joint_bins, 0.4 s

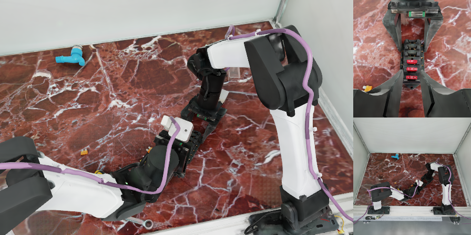R joints 16 125 83 -60 -18 54, 291 -137 10, -28 23 -93, 63 77 0, 53. L joints -71 105 40 44 -31 -11, 223 -82 74, 75 -58 -32, -62 -79 -1, 26. Camera -118 -3 724, 55 -11 -83, -19 -98 0

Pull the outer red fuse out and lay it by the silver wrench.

128 129 129 127 128 128 32 130 139 126 143 131 129 71
